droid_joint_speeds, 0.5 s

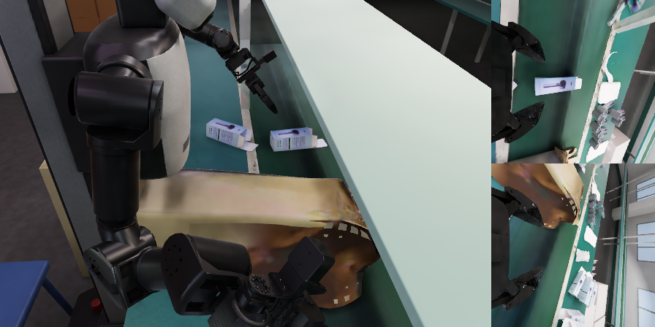R joints 4 -7 -46 -128 31 47 92, 381 -442 217, 75 31 -59, 38 -93 -1, 92. L joints 78 74 58 -107 98 30 3, 386 490 127, 59 -16 -79, 7 -97 24, 92. Camera 181 -809 818, 6 81 -58, 100 -7 0

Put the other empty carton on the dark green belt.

[0.00, 0.00, 0.00, 0.00, 0.00, 0.00, 0.00, 0.00, 0.31, -0.16, 0.10, 0.25, -0.68, -0.44, -0.87, 0.00]
